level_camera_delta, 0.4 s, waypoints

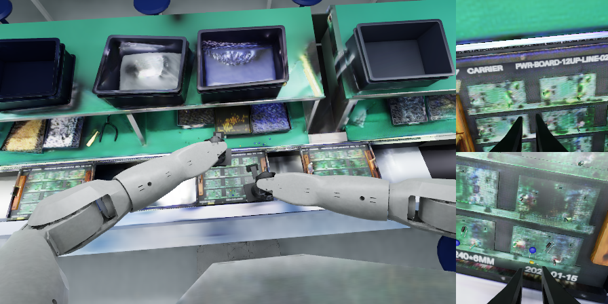R 101 914 193, -11 99 6, 97 9 24, 18. L -37 891 326, 4 99 15, 100 -4 -1, 12. Base. Head -6 68. Camera 944, 0 92 38, 100 0 0

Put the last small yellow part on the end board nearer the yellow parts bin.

R500490502500500500499 L585521570506486503499 B500500500
